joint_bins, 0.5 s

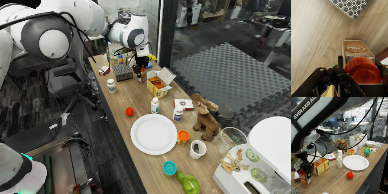R joints 25 46 2 -78 -4 124 88, 661 327 65, 0 0 -100, 87 49 0, 44. Camera 342 -364 644, 31 62 -72, 89 -45 0

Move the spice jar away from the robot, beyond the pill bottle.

129 128 127 128 129 128 127 14
